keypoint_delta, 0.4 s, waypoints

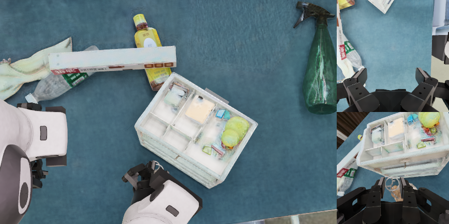R -22 846 67, 5 82 57, 76 33 -55, 26. L -236 795 109, 1 100 4, 6 4 -100, 85. Camera 1110, 0 98 22, 100 0 0

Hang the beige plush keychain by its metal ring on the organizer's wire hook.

R507533484521496502481480532
